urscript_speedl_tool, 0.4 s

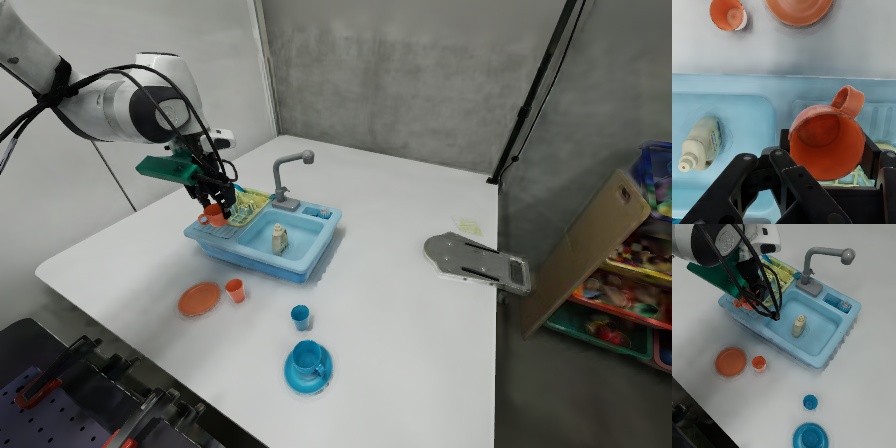R -307 393 533, 0 100 -1, -93 1 36, 57. Camera 564, 0 63 78, 100 0 0

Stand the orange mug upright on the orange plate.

speedl(in_tool([0.003, -0.003, -0.004, 0.01, 0.00, 0.01]), a=5)
rq_move(208)
